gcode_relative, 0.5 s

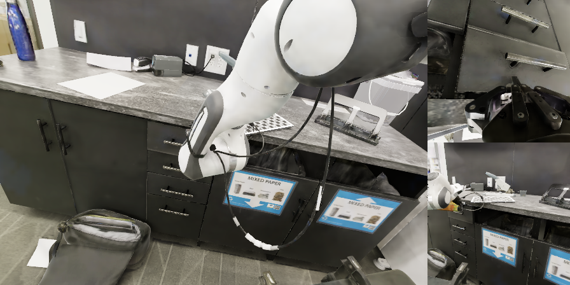R 720 230 -61, 76 7 -65, -8 100 1, 0. Camera 32 367 358, 82 -24 -52, -18 -97 18

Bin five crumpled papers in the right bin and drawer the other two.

G91 G1 X0.3 Y-0.5 Z-0.6
